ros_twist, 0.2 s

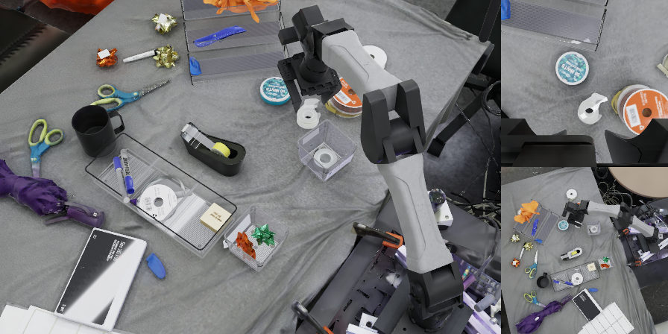R 443 -279 86, 26 -15 -95, -54 -84 -2, 66. Camera 55 479 1151, 32 -43 -85, -80 -59 0

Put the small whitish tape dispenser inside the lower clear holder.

twist: {linear: {x: 0.005, y: -0.004, z: -0.021}, angular: {x: 0.00, y: -0.01, z: -0.01}}
gripper: {position: 0.066}
